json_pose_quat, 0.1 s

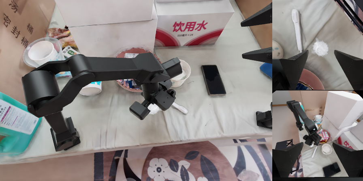R 107 -106 386, 28 73 -62, 94 -34 1, 86. L 98 63 45, -15 -14 -98, -70 72 0, 72. Camera -101 148 619, 43 -4 -90, -9 -100 0
{"right": {"position": [0.107, -0.106, 0.386], "rotation": [0.244, -0.737, -0.518, -0.359], "gripper": 0.086}, "left": {"position": [0.098, 0.063, 0.045], "rotation": [0.095, 0.375, -0.922, 0.036], "gripper": 0.072}}

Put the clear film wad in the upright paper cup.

{"right": {"rotation": [0.243, -0.737, -0.518, -0.360]}, "left": {"position": [0.098, 0.063, 0.042], "rotation": [0.093, 0.376, -0.921, 0.035], "gripper": 0.073}}
